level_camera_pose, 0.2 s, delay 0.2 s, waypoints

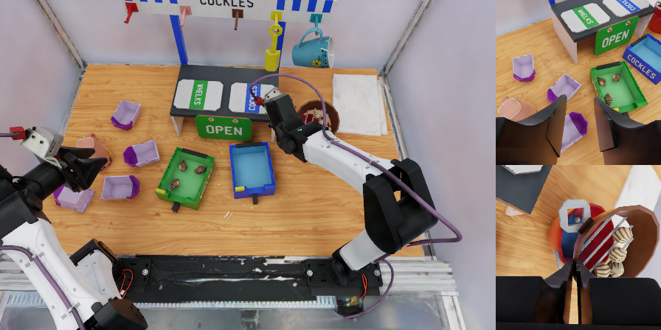R 161 736 490, 18 66 73, 75 -57 33, 4. L -333 595 326, 51 21 84, 86 1 -52, 35. Camera 855, 1 89 46, 100 -2 0
R540684373518566573575443533004 L417649332551521584586501448035

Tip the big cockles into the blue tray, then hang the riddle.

R533676362515578561586459531000 L417649332551521584585500448036
